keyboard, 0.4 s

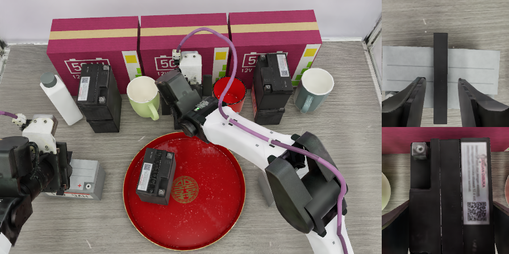R -19 785 476, -4 61 79, 100 0 5, 70. L -299 727 267, 4 70 72, 100 -1 -4, 34. Camera 858, -1 89 45, 100 1 0

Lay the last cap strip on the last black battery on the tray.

R> d5 f17 s5 k3 l2 x16 L> f19 w1 k5
